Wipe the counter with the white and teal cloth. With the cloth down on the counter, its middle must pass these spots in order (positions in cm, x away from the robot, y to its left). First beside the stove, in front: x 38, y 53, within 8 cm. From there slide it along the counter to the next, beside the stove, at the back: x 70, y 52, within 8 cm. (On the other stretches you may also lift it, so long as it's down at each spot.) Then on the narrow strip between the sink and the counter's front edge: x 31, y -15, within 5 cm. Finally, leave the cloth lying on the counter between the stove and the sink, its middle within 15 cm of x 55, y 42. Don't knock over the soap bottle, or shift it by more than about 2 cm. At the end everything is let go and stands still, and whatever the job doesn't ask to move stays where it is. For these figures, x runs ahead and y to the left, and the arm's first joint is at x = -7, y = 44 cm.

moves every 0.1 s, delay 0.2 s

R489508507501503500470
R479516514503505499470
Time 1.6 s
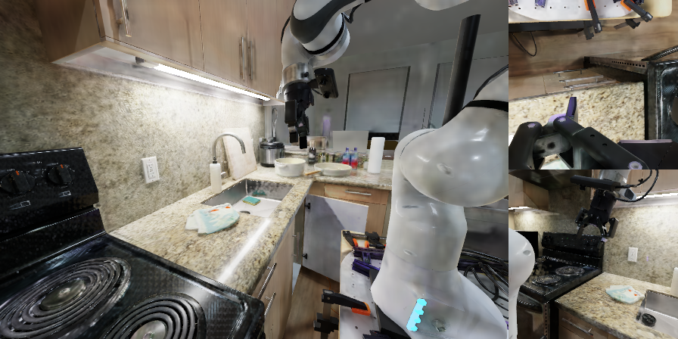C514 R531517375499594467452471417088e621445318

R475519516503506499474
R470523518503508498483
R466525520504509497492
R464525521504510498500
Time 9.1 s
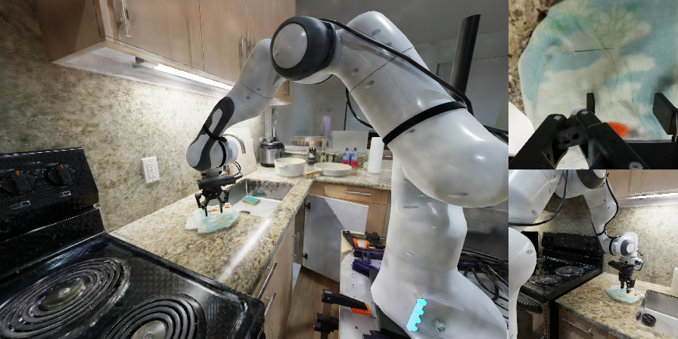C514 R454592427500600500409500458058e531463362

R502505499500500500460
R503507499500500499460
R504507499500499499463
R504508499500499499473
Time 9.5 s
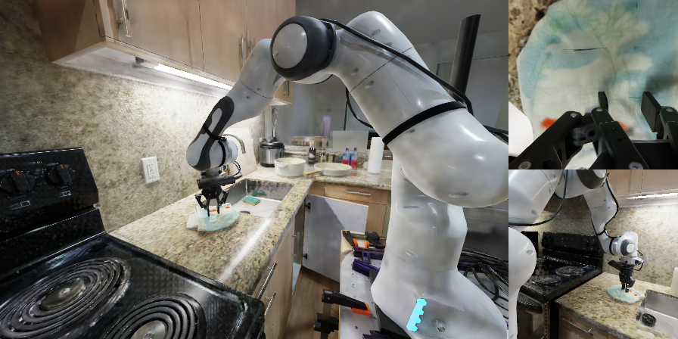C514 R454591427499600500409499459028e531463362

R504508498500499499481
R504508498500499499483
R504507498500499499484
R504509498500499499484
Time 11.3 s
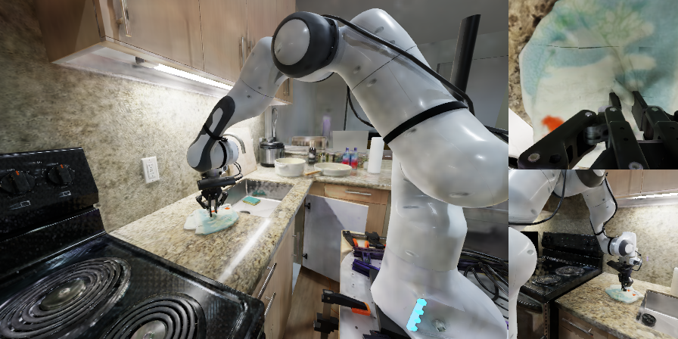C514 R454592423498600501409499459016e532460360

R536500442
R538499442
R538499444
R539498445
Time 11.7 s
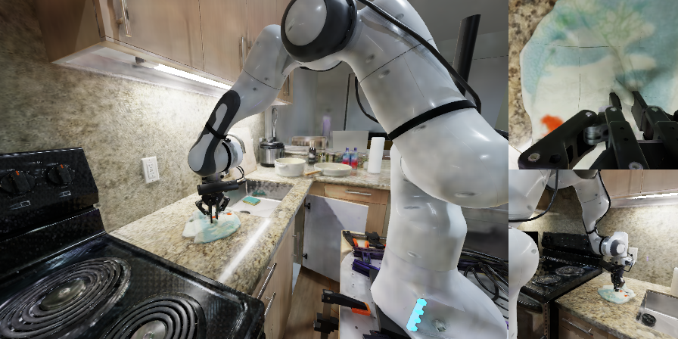C514 R459592410497600501409498459016e536455355

R539499446
R539499447
R539498447500499497490
R539498447500499497490
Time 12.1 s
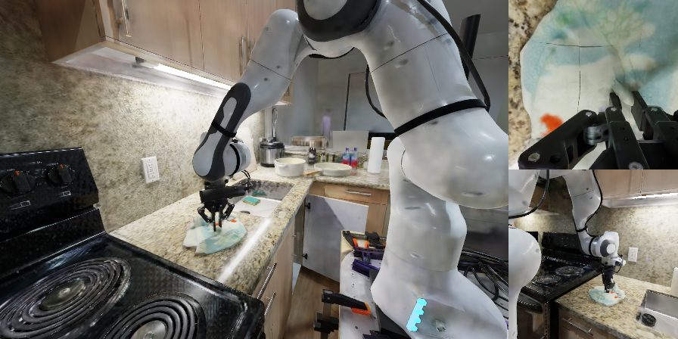C514 R465592396497600500409498459016e541450349

R537499448
R536499448
R535499448
R532499453
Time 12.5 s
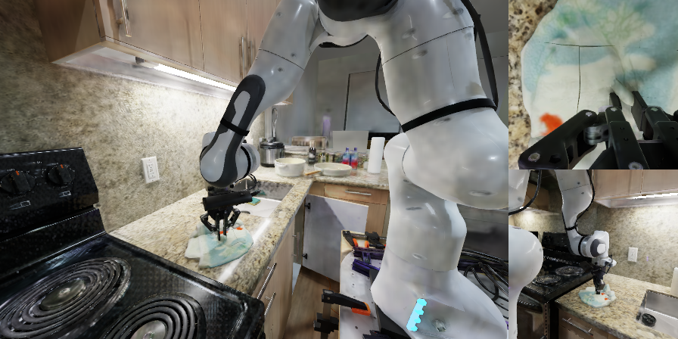C514 R471593383499600500409499459016e546446344

R524499461
R517500469
R504501481
R494501490
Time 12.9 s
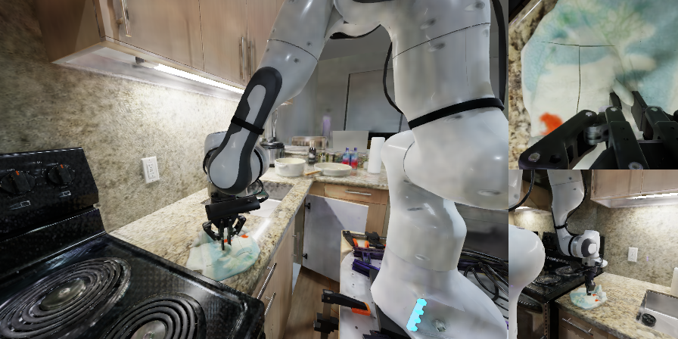C514 R476593372499600500409499459016e550443341

R481502501
R469503509
R460505515
R455506519
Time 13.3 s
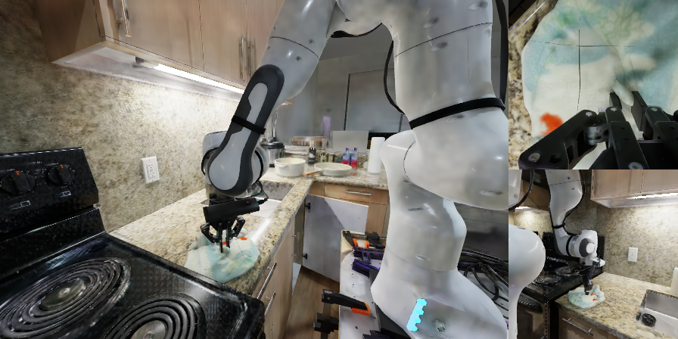C514 R473592371498600500409498459016e548444341

R453508522
R453508523
R453508524
R452508524
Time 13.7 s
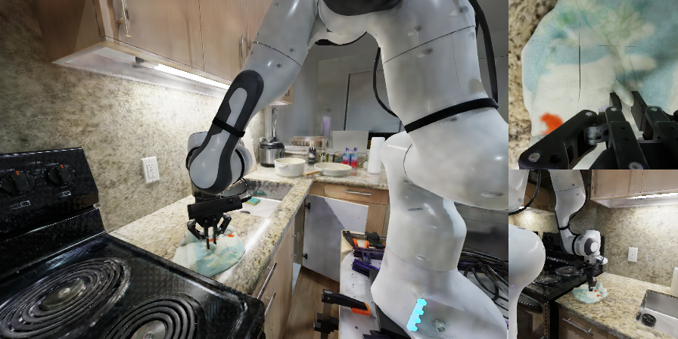C514 R460592376499600501408499460015e541448342

R452508524
R452508524
R451507524
R452507524
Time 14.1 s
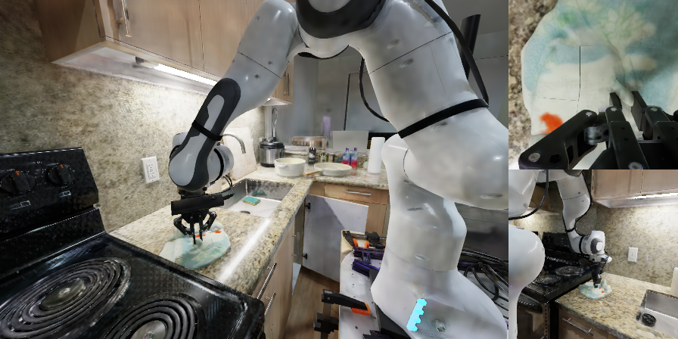C514 R448592383499600501408499460015e533454345

R451507524
R451508524
R451508524
R450509525
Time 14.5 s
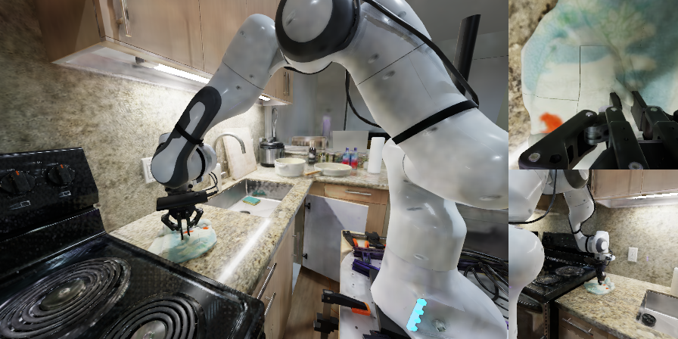C514 R435592389499600501408500460015e526462348

R449509525
R451509524
R462510518
R466510516
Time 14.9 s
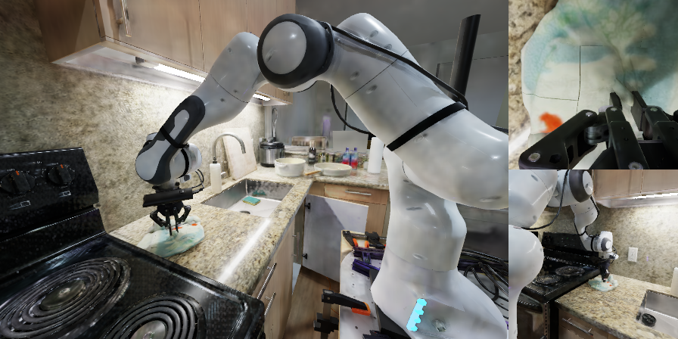C514 R422592396500600501408500461015e519471351

R470509515
R472509514
R474509513
R481509510
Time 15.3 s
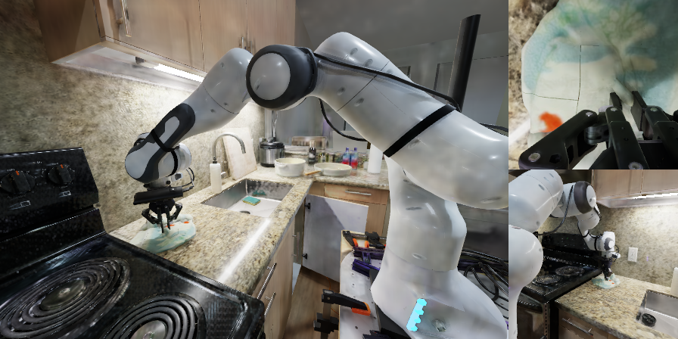C514 R414592399500600501408500460015e515479353

R483510508
R486510507
R486509507
R487509507
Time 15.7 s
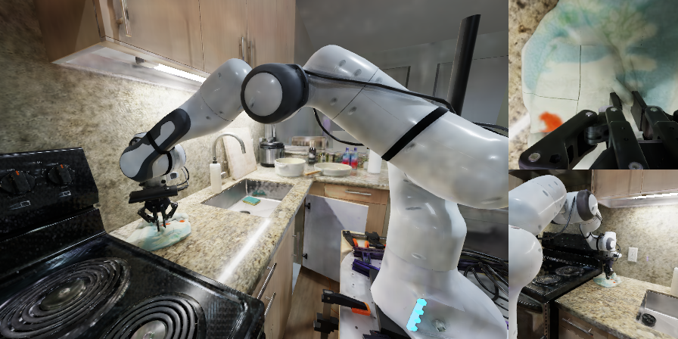C514 R410593402500600501408501460015e513485355

R487509507
R487510507
R489510506
R492510504
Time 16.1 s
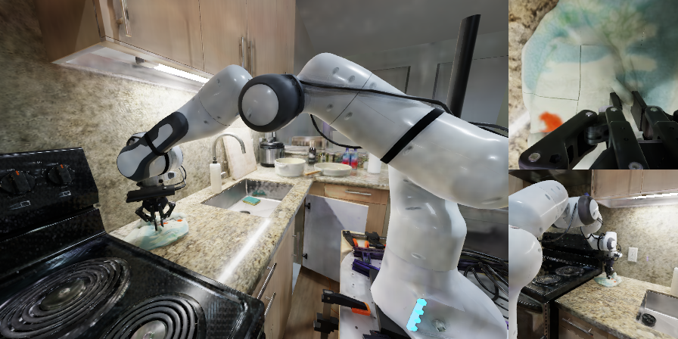C514 R407592403500600501408501460015e511489356

R494509503
R496509502
R497508502
R500500500500500500490
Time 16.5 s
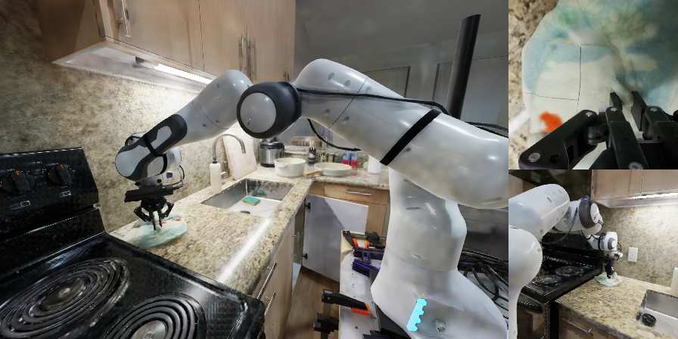C514 R406593404500600501408501460015e511491357

hold
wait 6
R515500501
R530500502500498500490
R536501502
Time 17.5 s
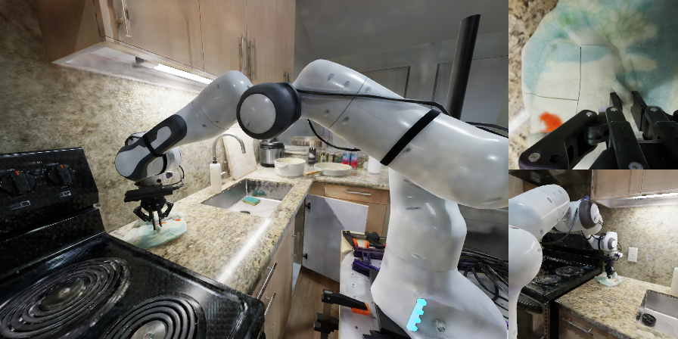C514 R406593404500600501408500460015e511490356

R551501502499497499490
R562502502499496497490
R569502501499496497490
R574501499499495496490
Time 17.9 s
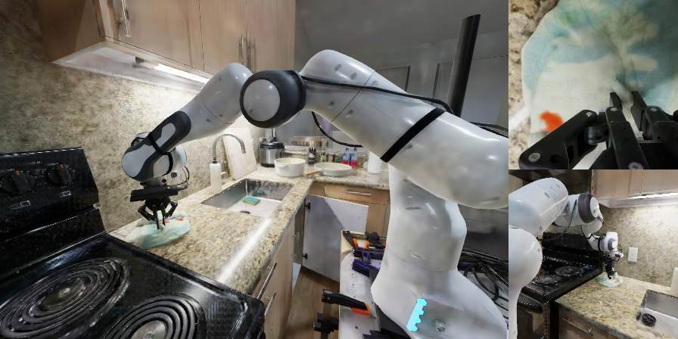C514 R411592406497600502409498459015e514483356

R577501498499495496490
R577501497499495496490
R577501496499495496490
R577501496499495497490
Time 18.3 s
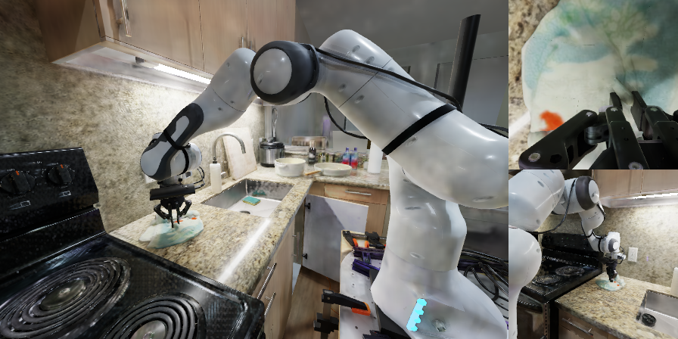C514 R425593407497600502410498457015e520473356

R575501496499495497490
R575501496499495497490
R575502496499495497490
R574502496499495497490
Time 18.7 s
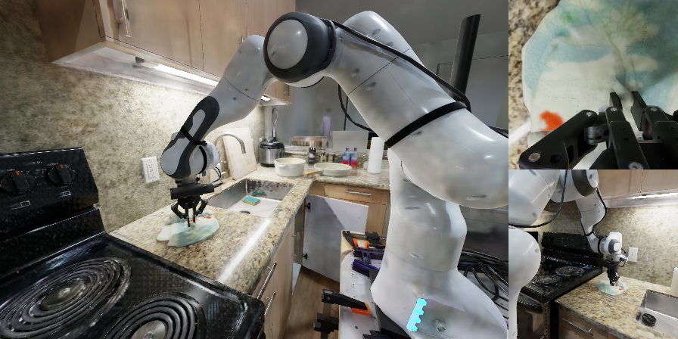C514 R440593409498600501411499455015e527464355

R573502496499494497490
R573502496499494497490
R572502496499495498490
R572502496499495498490
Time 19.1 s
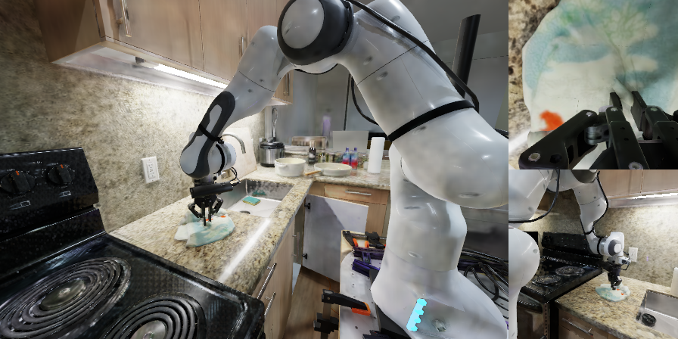C514 R455593410498600501412499452015e534457355

R572502495499495498490
R571502495499495497490
R571501495499495498490
R570501495499494498490
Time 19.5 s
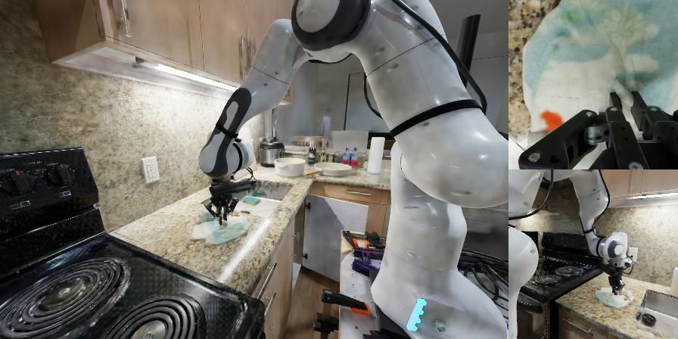C514 R470593411498600501414499450015e541451355

R569501495499494498490
R569501496499495498490
R568500497499496498490
R567500498499497498490
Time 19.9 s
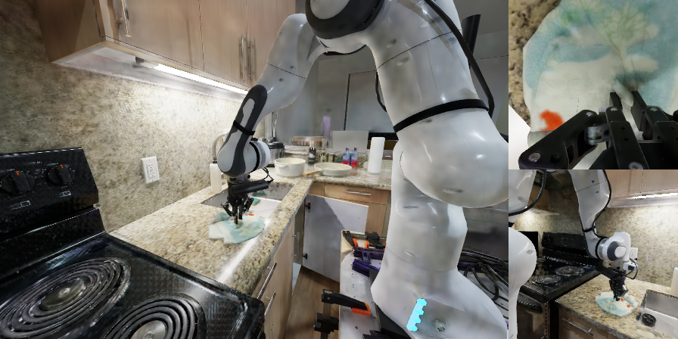C514 R485593412498600501415499447015e548447354

R565501502499497498490
R563502506500497498490
R561502509500497499490
R558503515500497499490
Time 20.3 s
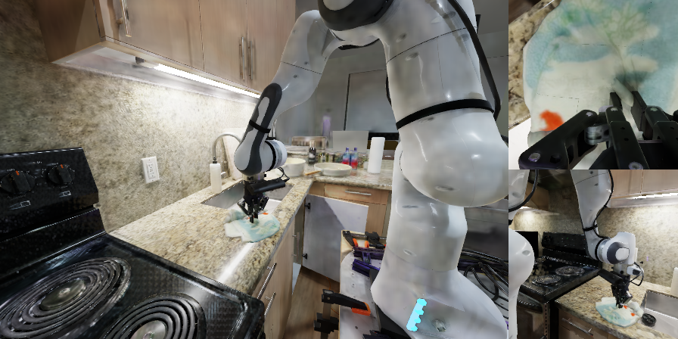C514 R501593415499600500415499447015e554444354

R557503519499497499490
R554503522
R549503527
R544503530
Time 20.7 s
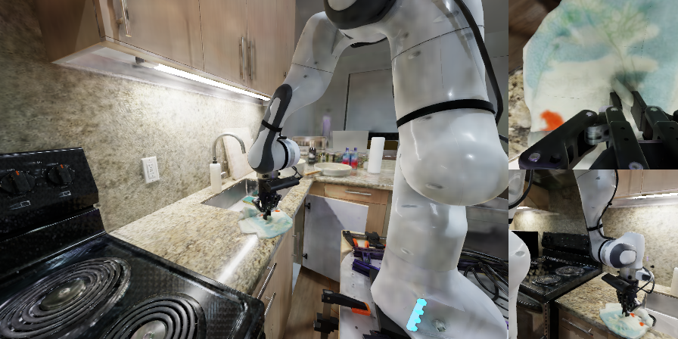C514 R514593422499600500416499446015e559443356

R540503532
R535504537
R530506541
R527506544
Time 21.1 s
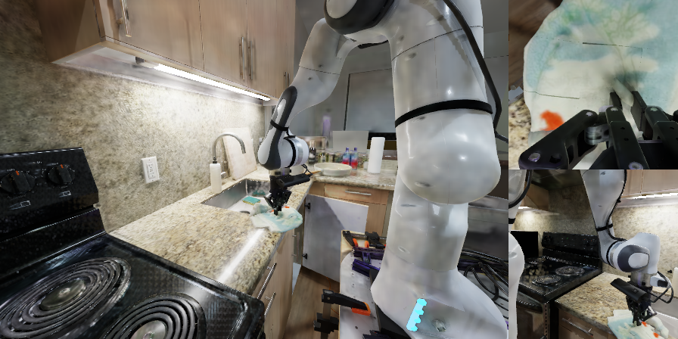C514 R525592431498600501416499446015e561443359

R525506546499498498490
R525506547499498498490
R525506547499498498490
R525506547498498498490
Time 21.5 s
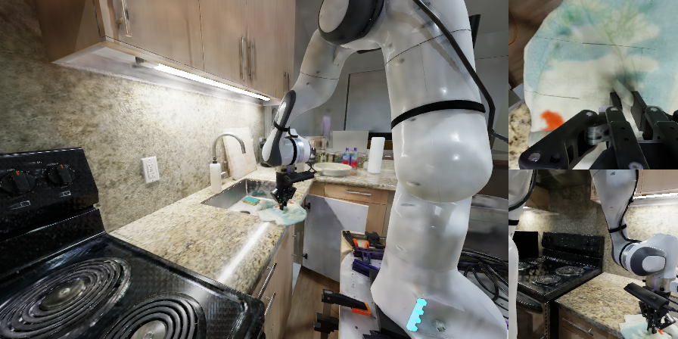C514 R532592443498600501416499446015e561446364

R525507548498498498490
R525507548498498498490
R525507548499498499490
R526507549499498499490
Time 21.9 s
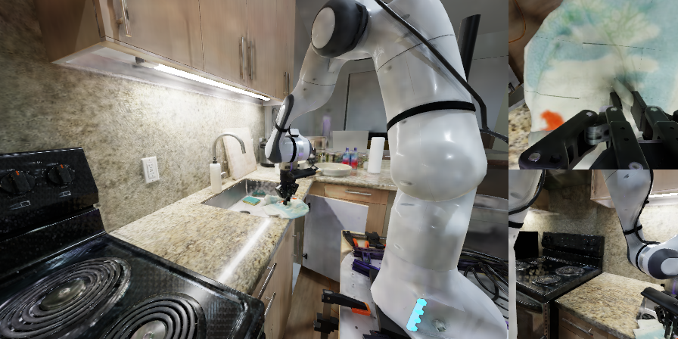C514 R538592456499600501416499446015e560449371

R526507548499497499490
R525508549498497498490
R525509549498498498490
R524509549
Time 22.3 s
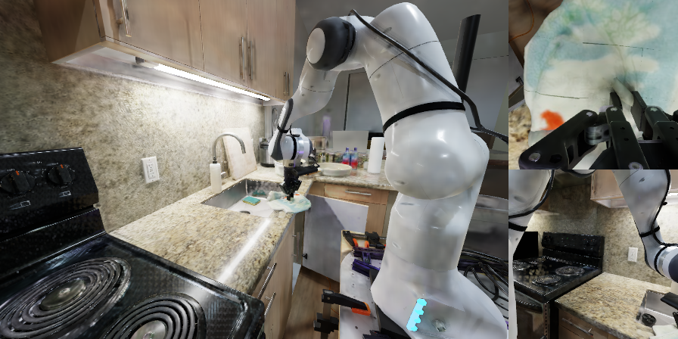C514 R545592469499600501416500446015e560454378

R524509549
R525509550
R525509550
R525510550
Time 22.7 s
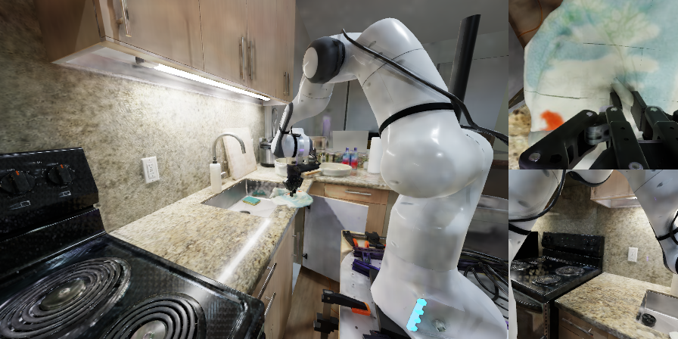C514 R551592482499600501415500447015e560459385

R524510549
R521510545
R517511538
R514511532
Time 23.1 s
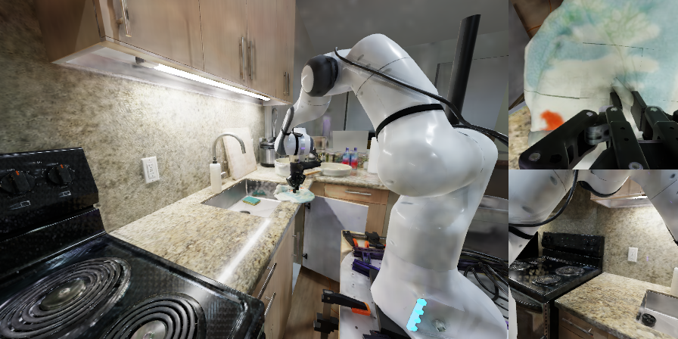C514 R557592495500600500415500447015e562466391

R512510527
R511510523
R510510520
R509509518
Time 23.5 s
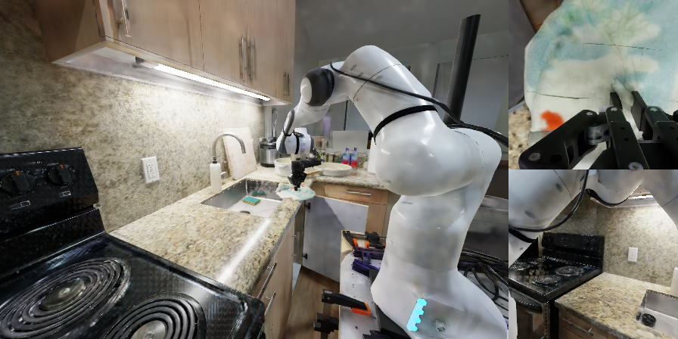C514 R560592502500600500415500447015e563471396

R509509516
R508509515
R508508514
R508508513
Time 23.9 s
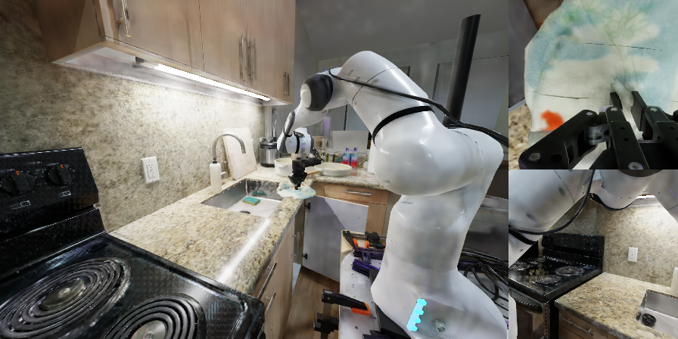C514 R562592506500600500415500447015e563473398

R507508510
R506508507
R505508505
R504508504
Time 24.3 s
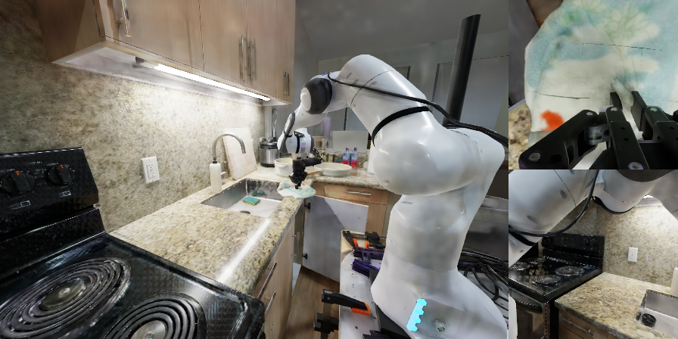C514 R563592508500600500416500447015e564475399

R500500500500500500490
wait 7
R495500486
R489500472
R487500467
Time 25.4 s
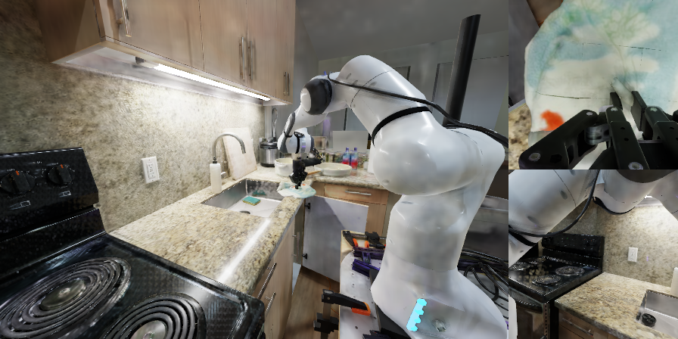C514 R563592508500600500416500447015e564475399

R483501453
R480502443
R481502438
R482501433
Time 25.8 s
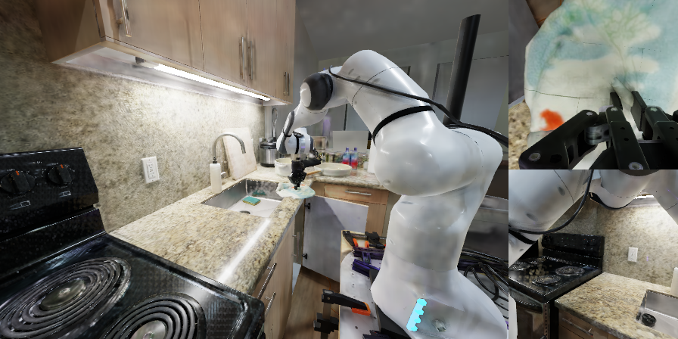C514 R559592503500600502416501446015e562470395

R483501430
R485502431
R486501430
R486501430
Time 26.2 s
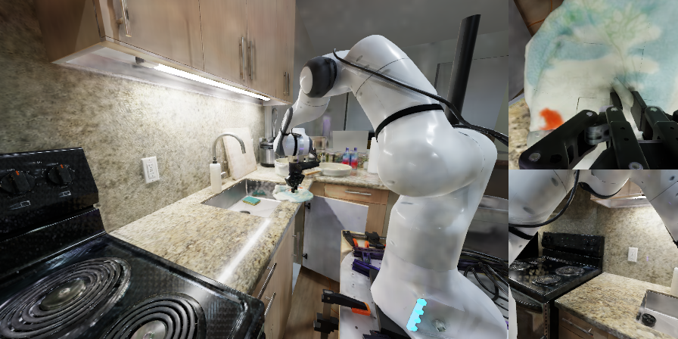C514 R553592490499600502416501446015e560463388

R487502432
R487501432
R486501432
R487500433
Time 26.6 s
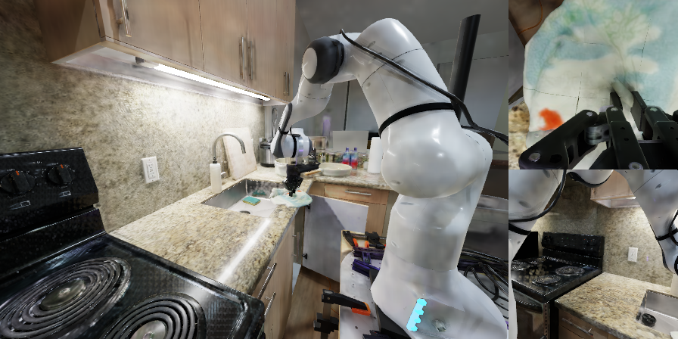C514 R547592476499600502415500447015e559456381

R486501434
R487500434
R487500436
R487499436
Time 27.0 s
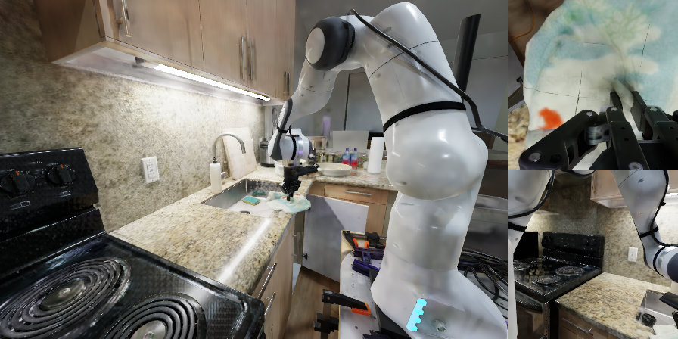C514 R541592462499600502415500447015e559451374

R486500436
R487500438
R486501438
R486501439
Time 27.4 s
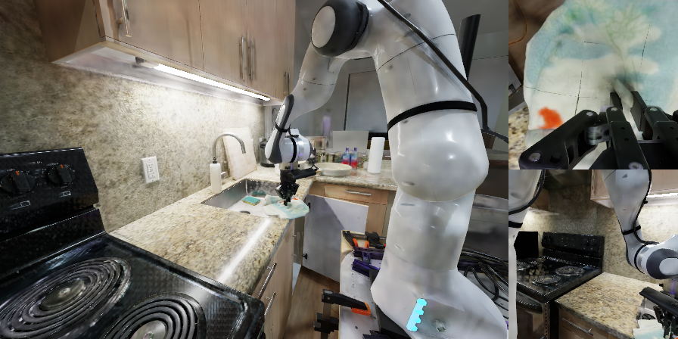C514 R535592448499600501415500447015e560447367

R487500440
R486501440
R485501439
R485501441
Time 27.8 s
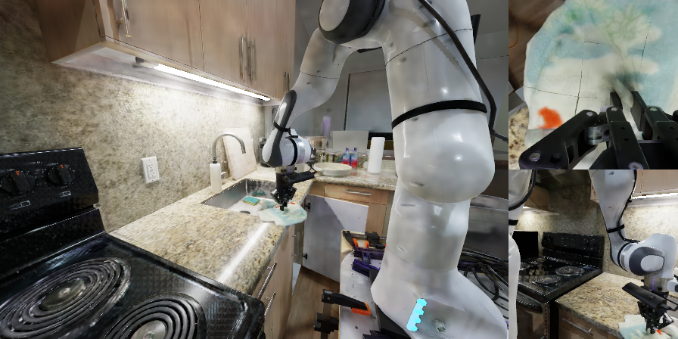C514 R529593435500600501415500447015e561444361

R481501443
R478501444
R476501447
R472501451
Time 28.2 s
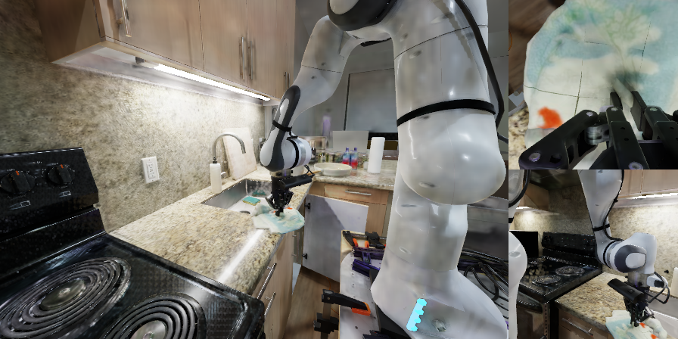C514 R522593423500600501415500447015e562442355

R469501456
R465501462
R462502467
R459502474
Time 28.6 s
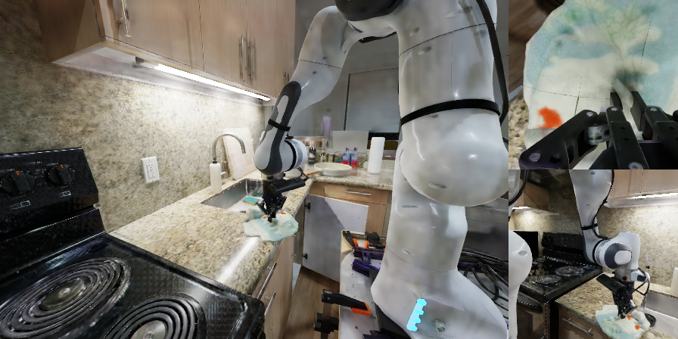C514 R512593412500600500415500447015e561441352

R454503481
R450504487
R449506493
R450507498
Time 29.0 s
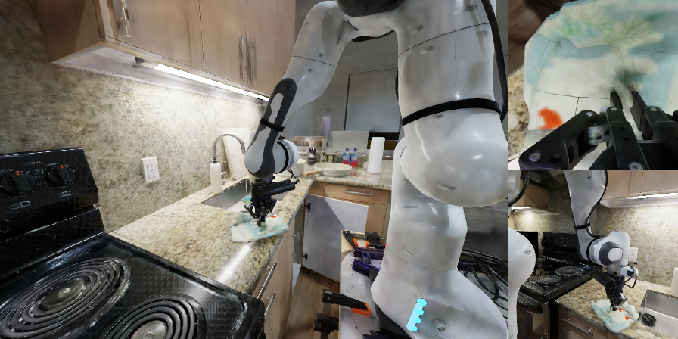C514 R500592405498600501415499447014e557442351

R451507500
R450506501
R448507501
R449508501
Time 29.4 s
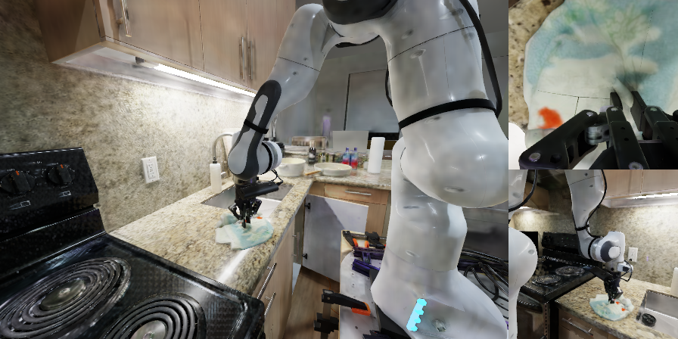C514 R486592405499600501416500446014e550445351

R448509501
R450509501
R453509500
R461509500
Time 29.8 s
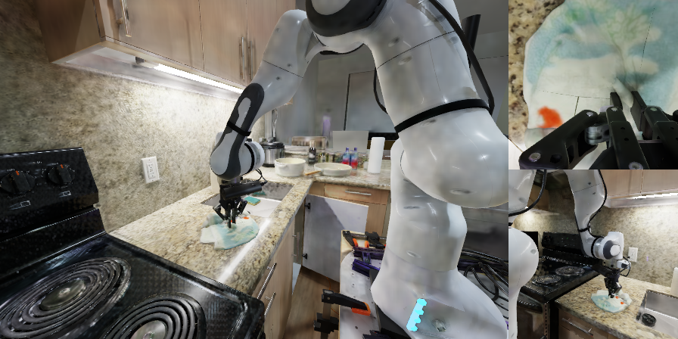C514 R472593405499600501416500446014e543449352

R467510499
R473509499
R476509499
R479509498
